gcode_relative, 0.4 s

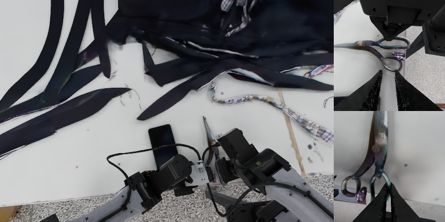R 159 -191 33, 7 4 -100, 22 -97 -2, 9. L 146 -91 41, 7 -71 -70, -99 -13 3, 29. Camera 146 9 750, 29 -3 -96, -9 -100 1

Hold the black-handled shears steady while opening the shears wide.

T1 G91 G1 X-1.2 Y1.8 Z-11.4 A0.1 B-0.1 C0.1 S0.0
T2 G91 G1 X-1.5 Y-3.0 Z-0.1 A-0.9 B-0.5 C-2.6 S27.7
